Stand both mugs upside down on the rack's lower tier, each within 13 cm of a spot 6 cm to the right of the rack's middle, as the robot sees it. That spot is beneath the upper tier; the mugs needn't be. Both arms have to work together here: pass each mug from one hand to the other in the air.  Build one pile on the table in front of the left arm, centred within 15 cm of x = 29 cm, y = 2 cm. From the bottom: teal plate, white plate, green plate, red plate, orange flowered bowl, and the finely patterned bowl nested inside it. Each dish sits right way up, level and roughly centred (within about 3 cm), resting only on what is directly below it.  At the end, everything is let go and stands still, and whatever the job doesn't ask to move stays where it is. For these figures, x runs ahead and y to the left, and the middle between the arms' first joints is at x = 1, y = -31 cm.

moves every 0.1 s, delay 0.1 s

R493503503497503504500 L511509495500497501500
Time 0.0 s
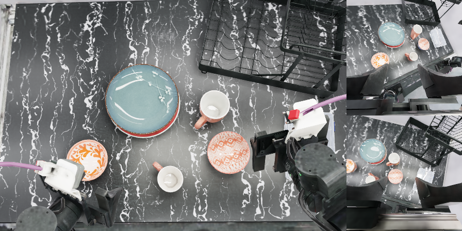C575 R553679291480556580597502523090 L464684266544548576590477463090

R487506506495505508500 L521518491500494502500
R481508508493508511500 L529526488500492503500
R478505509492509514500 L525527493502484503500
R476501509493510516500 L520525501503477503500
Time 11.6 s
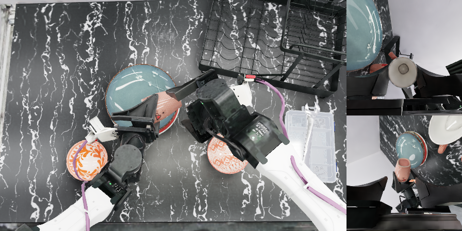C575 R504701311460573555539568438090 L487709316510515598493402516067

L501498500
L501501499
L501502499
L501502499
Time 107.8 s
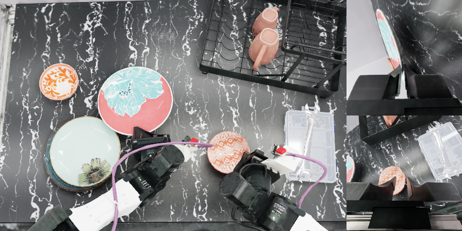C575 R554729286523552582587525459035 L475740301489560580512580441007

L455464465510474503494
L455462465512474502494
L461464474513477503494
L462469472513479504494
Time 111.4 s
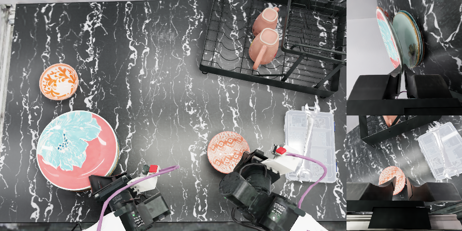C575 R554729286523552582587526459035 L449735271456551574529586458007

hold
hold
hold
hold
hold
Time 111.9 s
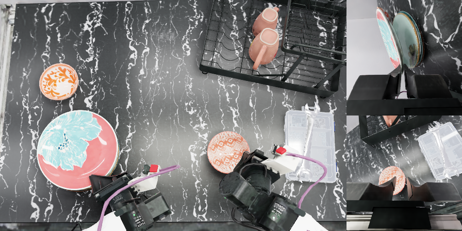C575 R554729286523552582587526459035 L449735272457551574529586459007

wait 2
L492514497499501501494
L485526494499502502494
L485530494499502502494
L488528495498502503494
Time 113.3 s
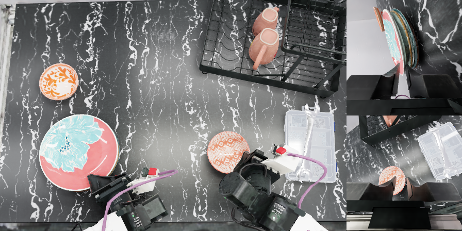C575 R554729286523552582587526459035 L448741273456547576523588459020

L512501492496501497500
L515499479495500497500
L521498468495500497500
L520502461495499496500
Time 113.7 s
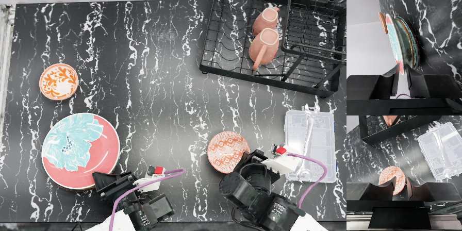C575 R554729286523552582587526459035 L454738272459545579522589461020

L510506460493496497500
L500507462492493498500
L497509465491491497500
L497512467490490496500
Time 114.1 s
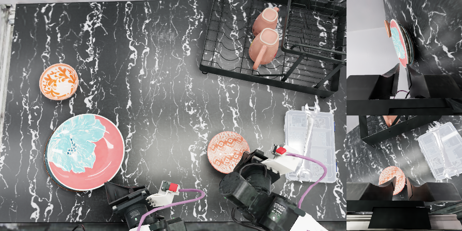C575 R554729286523552582587526459035 L461735265463541583519591463020

L495514469489489497500
L493517475487489497500
L493518481487489497500
L493518485486489497500
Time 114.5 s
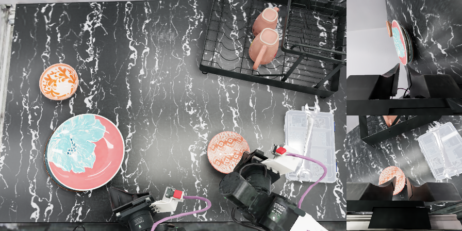C575 R554729286523552582587526459035 L463734263463540584520591465020

L495519487486489497500
L497520488486490497500
L496520488486491498500
L495521486486491498486
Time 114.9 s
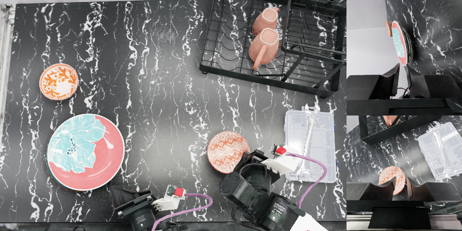C575 R554729286523552582587526459035 L464734264462541583521591465020

L494520485486492497486
L494520485486492497490
L493520485486492497500
L493520484487491497500
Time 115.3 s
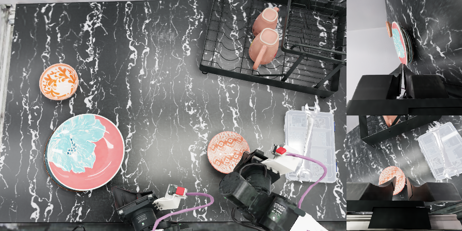C575 R554729286523552582587526459035 L464734264462541583521591464002

L493519484487492497500
L494517485488493497500
L494515486489493497500
L495512488491494498500
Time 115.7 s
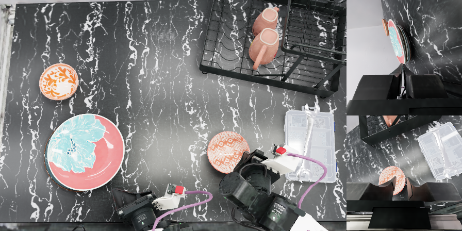C575 R554729286523552582587526459035 L464737262460546579523589460002

L495510491493496499500
L496507493495497499500
L497504495497498500500
L497502497
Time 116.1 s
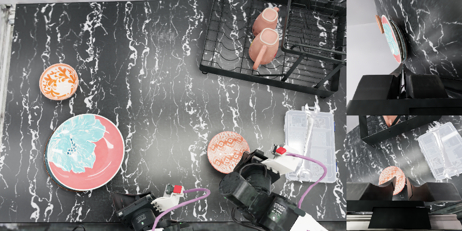C575 R554729286523552582587526459035 L463739260458551575526586456002

L498501499
hold
hold
hold
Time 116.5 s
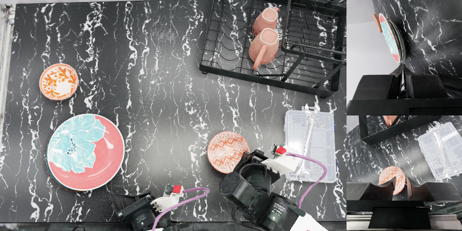C575 R554729286523552582587526459035 L463740260457552574526585455002

hold
L499499501
L499499501
L499498501
L499498501
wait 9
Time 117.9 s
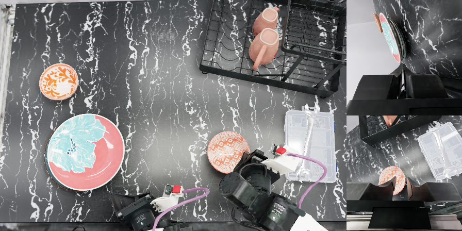C575 R554729286523552582587526459035 L462739260457551575526586456002

hold
L505500514500493499500
L509500527500486499500
L512500530500485499500
L518500535500485499500
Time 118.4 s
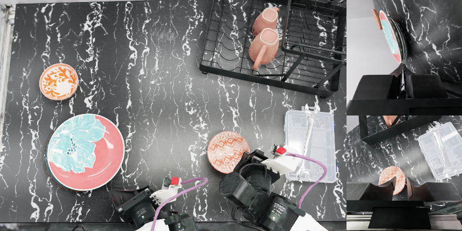C575 R554729286523552582587526459035 L462740266448551568532586460002

L518499536499486500500
L517498531499488500500
L515498535499485500500
L514497535498484501500
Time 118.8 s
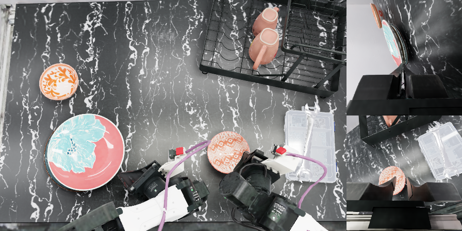C575 R554729286523552582587526459035 L466740276438551560539586466002

L514497529498487500500
L508499517499491499500
L501498502498496500500
L499499498
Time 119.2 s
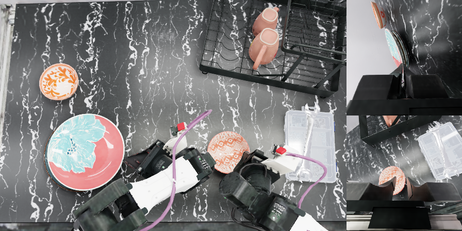C575 R554729286523552582587526459035 L468740284431550552541586470002

L497501500
L495503501
L492505502
L491505504
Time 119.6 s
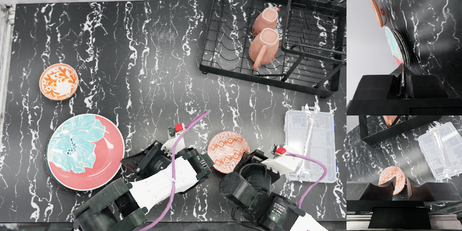C575 R554729286523552582587526459035 L466741283430550551539587469002

L492504506501500496500
L495502506501500496500
L499501506501500496500
L503500506501501496500
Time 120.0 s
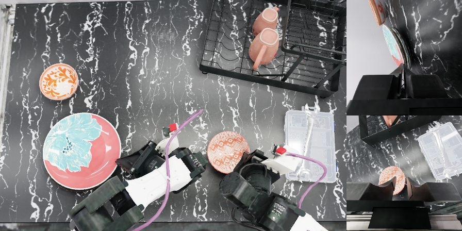C575 R554729286523552582587526459035 L463742284429550550539587469002

L505500504502501495500
L515491501502501495500
L526482498502501495500
L518467507501501491532
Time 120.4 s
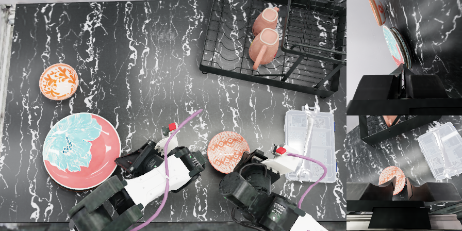C575 R554729286523552582587526459035 L464741284430550551539587469002

L507455515500500488532
L487463523498500485524
L477471531496500483500
L479485535496501482500
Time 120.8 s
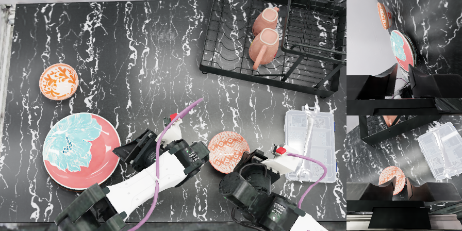C575 R554729286523552582587526459035 L462728291435556552550582473033

L483498536495504482500
L487505538495506481500
L490505538496507480500
L490500542498508478500
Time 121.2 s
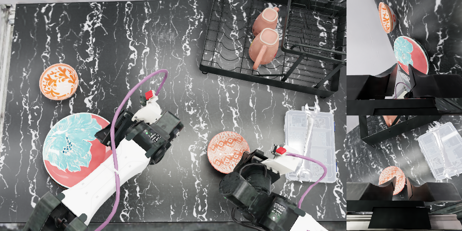C575 R554729286523552582587526459035 L452727300442566548561574471033

L491497544499508477500
L493497544500509477500
L493498546501509477500
L495495550503509475500
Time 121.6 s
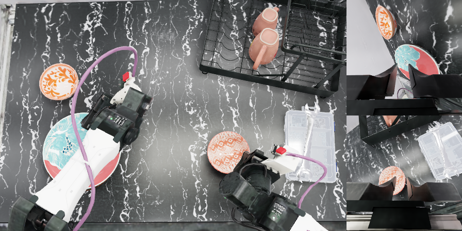C575 R554729286523552582587526459035 L443728308453577543572562468033

L497491552505509475500
L496493555506509475500
L497499555505509476500
L498505552503509478500
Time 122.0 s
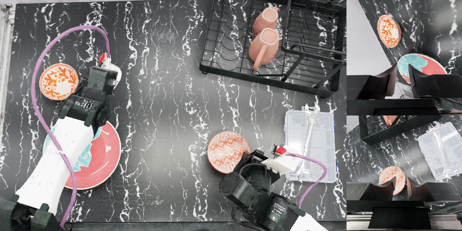C575 R554729286523552582587526459035 L436727319468584544582548469033

L504505543503509482500
L507503538505509484500
L508500535506509485500
L507498537507508485500
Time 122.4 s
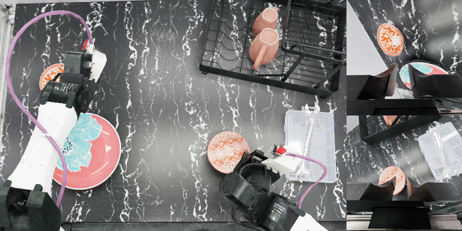C575 R554729286523552582587526459035 L432730325478588542587537467033

L505498537507507487500
L504497534507506488500
L507497531507507490500
L509496529507507490500
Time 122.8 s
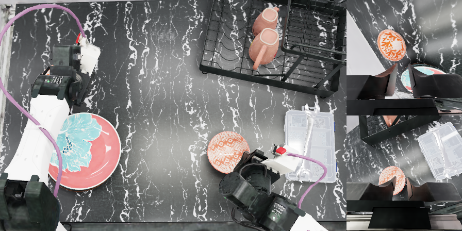C575 R554729286523552582587526459035 L430731329485590542589530467033

L508496529507506491500
L506496529507506491500
L506495528507505491500
L507495524507506493500
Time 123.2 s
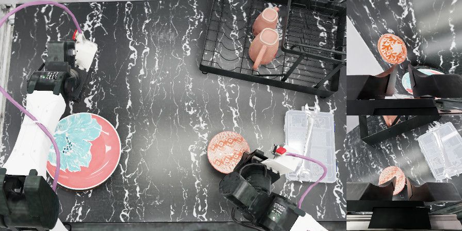C575 R554729286523552582587526459035 L429732332489590542590527466033

L509494522507506494500
L511494520506506494500
L511494520506505495500
L511494520507505495500
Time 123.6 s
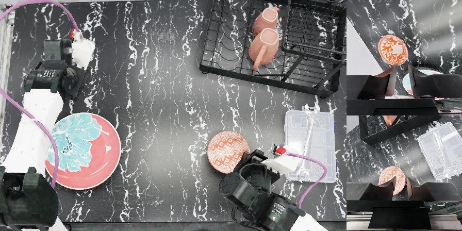C575 R554729286523552582587526459035 L429732333490590542590526466033

L510494519506505495500
L509494517506504496500
L507495514505503497500
L505497509504502498500
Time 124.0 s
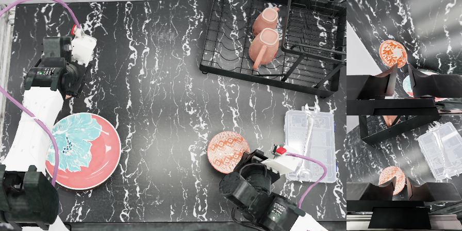C575 R554729286523552582587526459035 L430731337495589546590524464033

L502499504
hold
hold
L500501498
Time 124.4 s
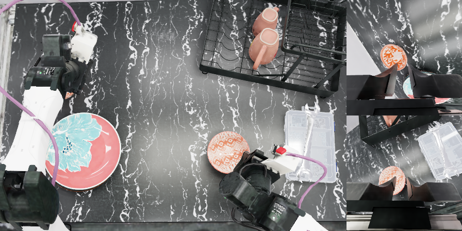C575 R554729286523552582587526459035 L431730338496587548590524464033

L500501497
L499501497
L499501498
L499501498
L499501498
L499501498
L499501498
L499501498
L499501498
L499501498
L500501498
L500501498
L500516499
L501531501499501500500
L501541502
L501542506
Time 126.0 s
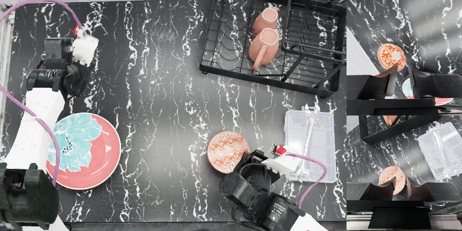C575 R554729286523552582587526459035 L431737336496589546590523463033

L500528509
L500514510503500500500
L500502511504501501500
L500498510504501501500
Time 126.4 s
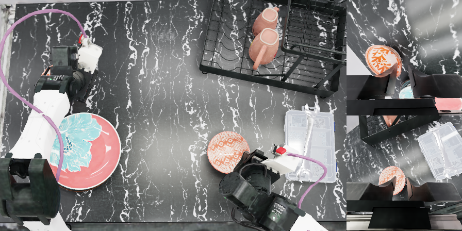C575 R554729286523552582587526459035 L431744336496589545590522463033

L500499507
L500500506
L500500505502500500467
L500501503501500500467
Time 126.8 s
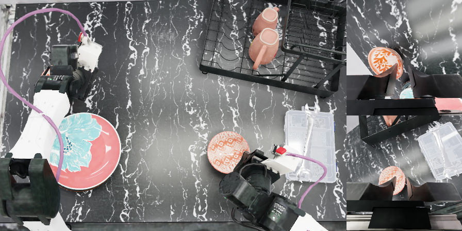C575 R554729286523552582587526459035 L431744338496588547590524463023

L500501501500500500478
L501502499
L501502499
L501502499
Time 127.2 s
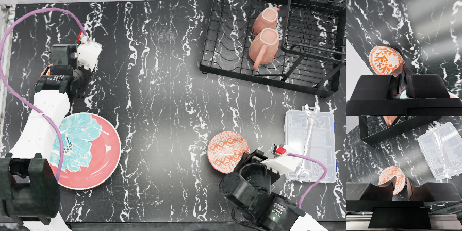C575 R554729286523552582587526459035 L431743339495588548590525464004

L501502499
L501502499
L501502499
L501502499
L501483497
L502465496
L507449483499497499497
L511436474500494500497
L515436465502492500497
L519436460504490500497
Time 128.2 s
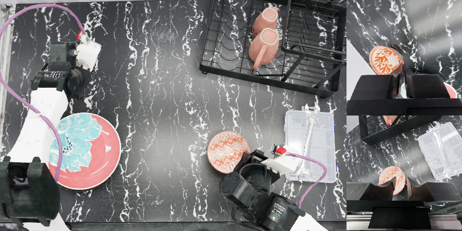C575 R554729286523552582587526459035 L433737332496591540591520463004

L517439462507489501497
L514451458506487502497
L512464453503486503497
L512472450501485503497
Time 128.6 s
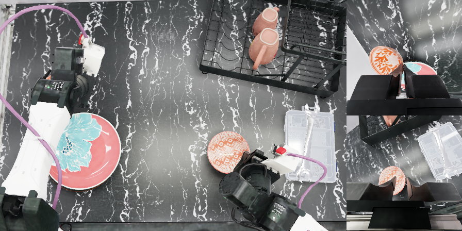C575 R554729286523552582587526459035 L440724322494590543593520470004

L512474450501485503497
L512473450502485502497
L509473453503485503497
L504477464504487503497
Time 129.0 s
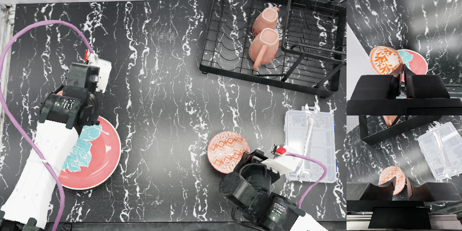C575 R554729286523552582587526459035 L446721309491591540595520477004

L501485469504488503497
L499492473503489503497
L499495474503490503497
L499493478504491503497
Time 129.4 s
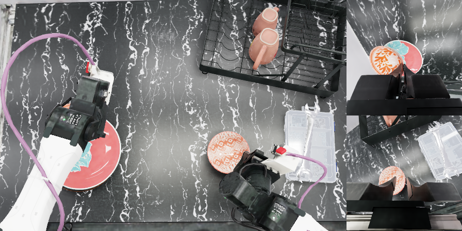C575 R554729286523552582587526459035 L449721301488592537597520483004

L498491482505492503497
L497489485506493503497
L496490486505493504497
L496490486505494504497
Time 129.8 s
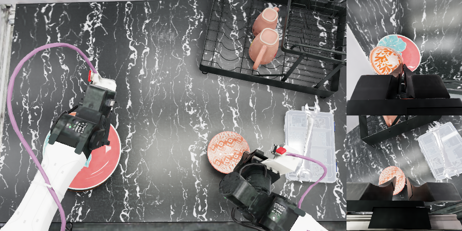C575 R554729286523552582587526459035 L451722297486592537597520487004

L496490487505494504497
L495490487505495503497
L494489490505495503497
L493488492505496503497
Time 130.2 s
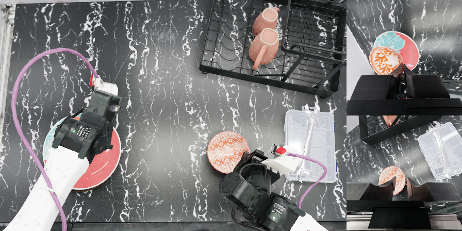C575 R554729286523552582587526459035 L452723295486592536597520489004

L492488494505496504497
L492488494505497504497
L492488494505497504497
L492488494505497504497
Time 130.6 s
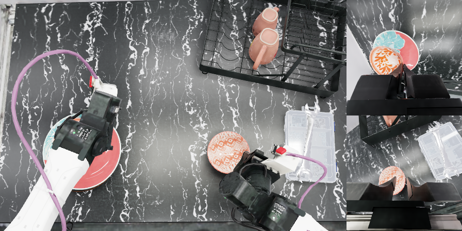C575 R554729286523552582587526459035 L451723295485592537597520490004

L493489496504497503497
L495493498503498503497
L497498499
hold
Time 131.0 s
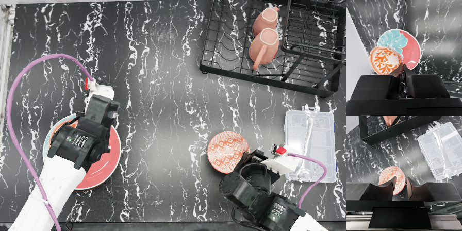C575 R554729286523552582587526459035 L450719294481590540597523493004

hold
hold
hold
hold
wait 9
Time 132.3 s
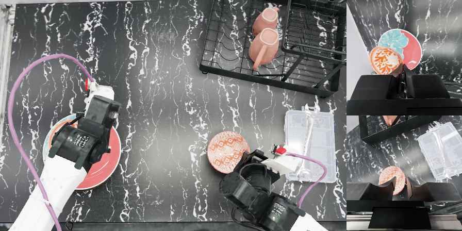C575 R554729286523552582587526459035 L449720293481590540597524494004

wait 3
R499515501 L502512497503500502497
R498530501 L503524493506500505497
R498529501 L503522493506500505497
R499533501 L501514499508499503497
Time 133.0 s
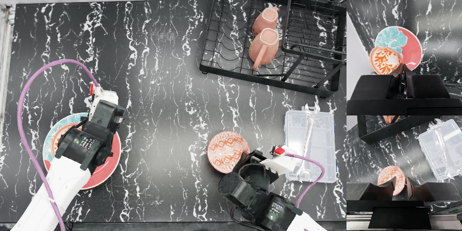C575 R555735285525553581588523458035 L451728289478590537595528489004

R496529503502500503500 L499503510511497500497
R496522503503500504500 L498504512511496500497
R497515502502500503500 L498508508508497500497
R495502503503500504500 L498509507507497500497
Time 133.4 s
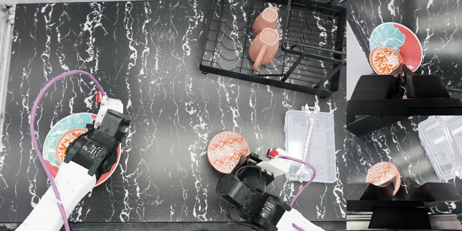C575 R555743285524553581588523458035 L451732290477588541595529491004

R495499503502500503500 L499510507506498500497
R498501501 L499505507506498500497
L499501508506498500497
R500501500500500501466 L499500506504498499497
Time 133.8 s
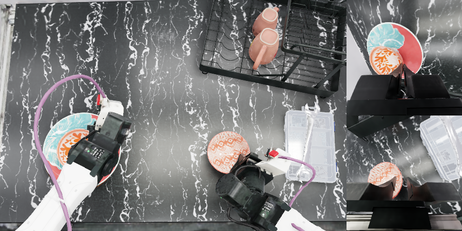C575 R554742286523552582587526459035 L450735290476587543595530492004

R500502500500500500466 L500500504503498499497
R501502499500500500477 L500500503503498499497
R501502499 L499500503502498499497
R502502499 L499500502
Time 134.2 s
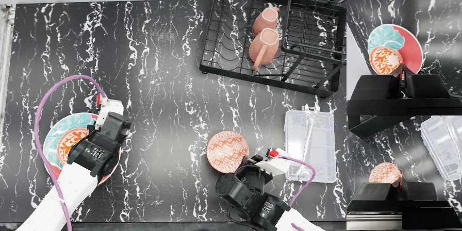C575 R553742286523552582587527459004 L450735291476587544595530493004

R502502499
R502502498 L500500501501499499531
R502502498 L500500501501499499531
R502502498 L500499500501499499526
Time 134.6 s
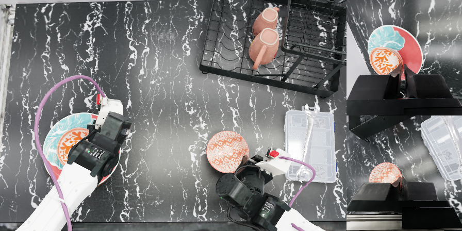C575 R553742286522552582587528459004 L451735292476586545595529494032

R502502498
R502502498
R502502498
R502502498
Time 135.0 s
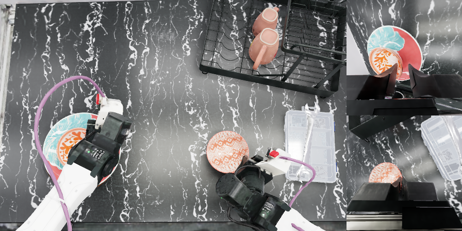C575 R553742286522552582587528459004 L451735292477586545596529495033

R502502499
R502502499
R500482498 L500488498
R499462498499498499497 L501476498
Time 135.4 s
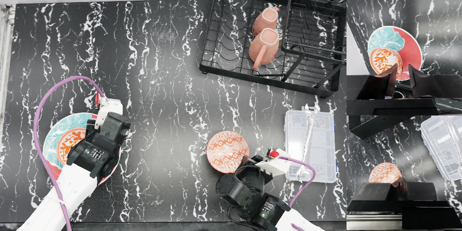C575 R553742286522552583587528459004 L451734292477586546596529495033

R487443497499494499497 L501463499
R472427500501489501497 L503454502
R468437504503491505497 L502465501
R463437503503488506497 L497467494500500501500
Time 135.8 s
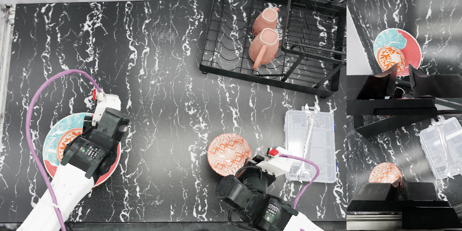C575 R550729284519554582591522465004 L451724293477585547596528496033

R463437500502487505497 L494467488500499502500
R452429501502483505497 L483455480505497502526
R458437504503487508497 L485461485506497501526
R456440505503487507497 L476458478509495501520
